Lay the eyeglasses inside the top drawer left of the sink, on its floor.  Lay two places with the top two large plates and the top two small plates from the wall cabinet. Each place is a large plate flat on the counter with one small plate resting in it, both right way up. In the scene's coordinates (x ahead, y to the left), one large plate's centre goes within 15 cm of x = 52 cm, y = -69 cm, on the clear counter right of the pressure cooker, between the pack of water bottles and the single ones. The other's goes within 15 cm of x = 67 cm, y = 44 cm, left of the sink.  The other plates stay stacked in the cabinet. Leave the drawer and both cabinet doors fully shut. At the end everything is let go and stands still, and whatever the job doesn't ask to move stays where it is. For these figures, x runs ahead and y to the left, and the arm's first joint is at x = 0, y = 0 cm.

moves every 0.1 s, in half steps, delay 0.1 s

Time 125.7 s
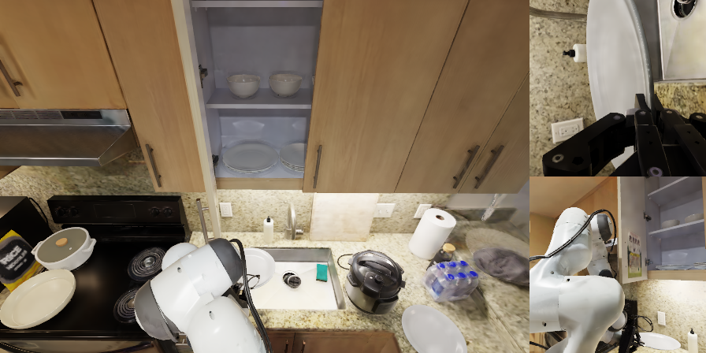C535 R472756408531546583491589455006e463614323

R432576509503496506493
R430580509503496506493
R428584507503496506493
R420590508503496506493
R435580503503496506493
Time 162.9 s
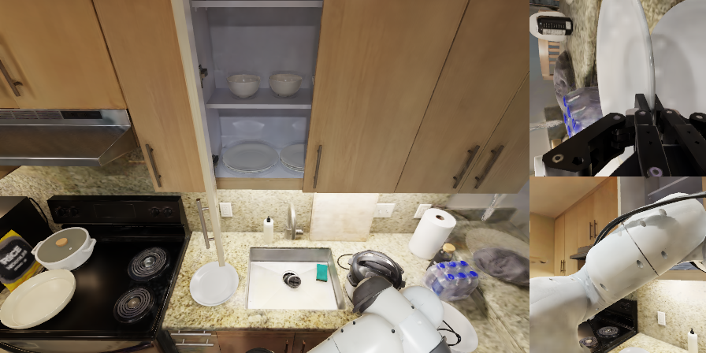C535 R672777374590541517461591487006e575650318

R535626524507498501493
R532630521506498503493e499642534
R528624520e490636534
R522616520
R516608521502496504493
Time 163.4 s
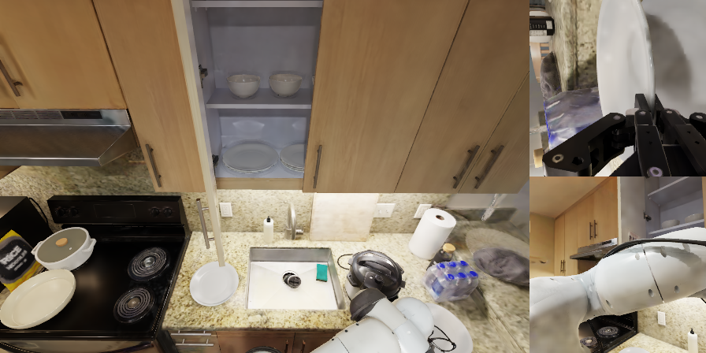C535 R677792376590540518461592491006e577666321

R511590515
R509572508e479582526
R506558505e477564528
R503546508
R499542510
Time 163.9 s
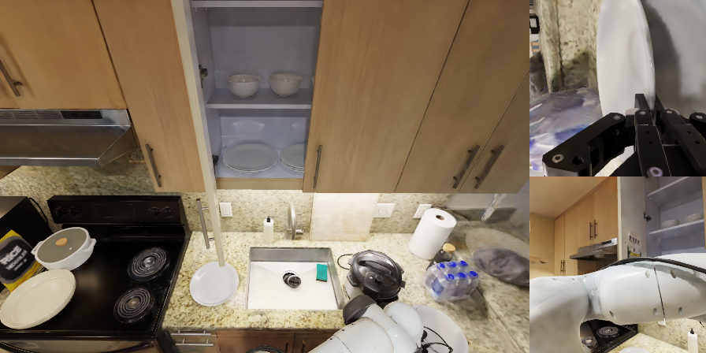C535 R679802377589541519460591492006e575678323

R496542507
R497542500
R496540496e484538518
R498528496495500512514e486520515
R499518499492498520511
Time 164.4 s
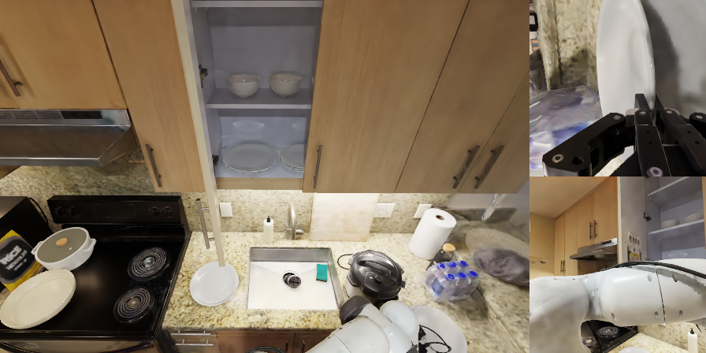C535 R679804378589541519459591492007e574680325

R497514503491498527517
R494518500490498532508
R490526496487498535506
R486536492487498535500
R484538491488496527500
